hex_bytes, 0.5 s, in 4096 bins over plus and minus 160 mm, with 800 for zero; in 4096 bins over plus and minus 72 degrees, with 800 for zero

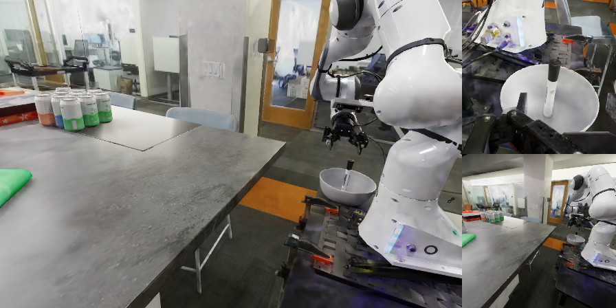R 406 335 837, -22 36 -91, -97 -3 23, 88. Camera 355, 2 40 92, 100 -5 0

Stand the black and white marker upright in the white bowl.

8067F97FB8058047FC020
